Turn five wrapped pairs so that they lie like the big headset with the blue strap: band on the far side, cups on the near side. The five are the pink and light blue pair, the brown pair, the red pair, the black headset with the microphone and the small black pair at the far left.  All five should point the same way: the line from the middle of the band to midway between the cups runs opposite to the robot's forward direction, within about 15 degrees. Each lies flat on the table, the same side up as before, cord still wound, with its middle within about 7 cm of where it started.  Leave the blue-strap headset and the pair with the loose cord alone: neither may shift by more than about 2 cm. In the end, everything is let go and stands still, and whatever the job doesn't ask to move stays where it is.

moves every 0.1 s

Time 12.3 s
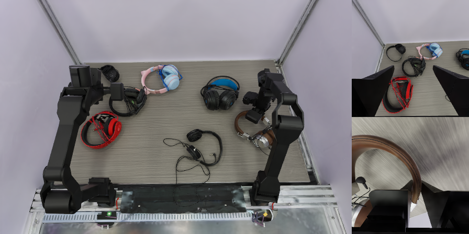C560 R593733384508599491564502577012 L426667382502562578600501496087

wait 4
R505499496500508500490
R508500492500516501490
R511500491500521501490
R510500492501520501490
R509500491500520500490
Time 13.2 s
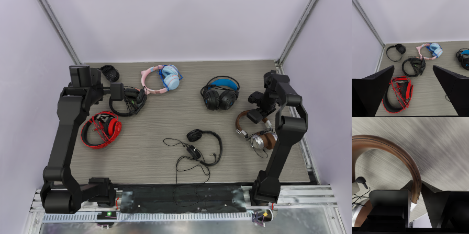C560 R597733380505599489583502556012 L426667382502562578600501496087

R510501491500520500490
R510501491500520501490
R510501491500519501490
R509502492500518501490
R508503493500517500490
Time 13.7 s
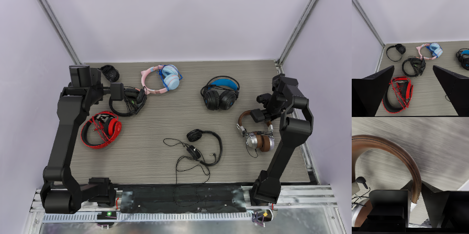C560 R602733376501599488597502526012 L426667382502562578600501496087

R505506494500512500490
R503509497500508500490
R501509499500503500490
R501507500
R500505500
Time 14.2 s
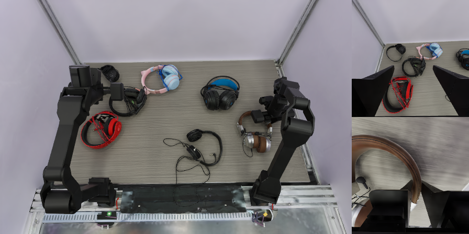C560 R603737375500599488599502516012 L426667382502562578600501496087

R499504500
R500502500500500501516
R499502499499500501516
R500502500499500500515
hold
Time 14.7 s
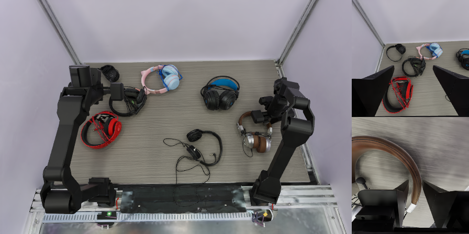C560 R603737375500599488599502516027 L426667382502562578600501496087

hold
hold
hold
hold
R500494501501500500519
R500489501500500500519
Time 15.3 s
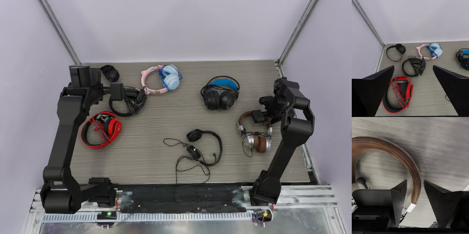C560 R603736375500599488599502516042 L426667382502562578600501496087

R500486502500500500509
R500486501
R499486501
R500485502
R500486501
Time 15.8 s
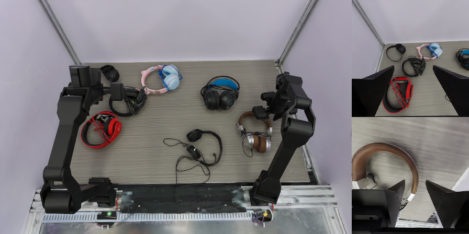C560 R603729376500599488599502516045 L426667382502562578600501496087

R500486501
R500486501
R500486502
R500486502
R500486501
